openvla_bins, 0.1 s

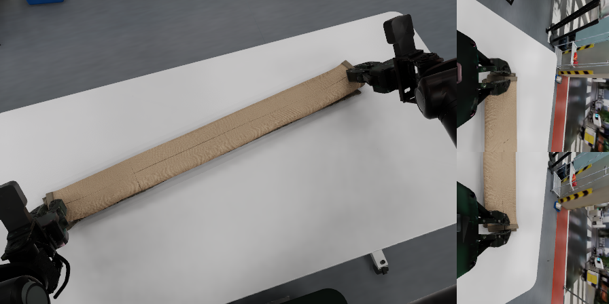R 316 -207 1022, -33 -26 91, 89 -41 20, 9. L -386 118 867, -30 -27 92, 89 -41 18, 9. Camera 858, 0 -44 -90

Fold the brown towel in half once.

128 127 128 128 128 128 0 128 128 128 128 128 128 0
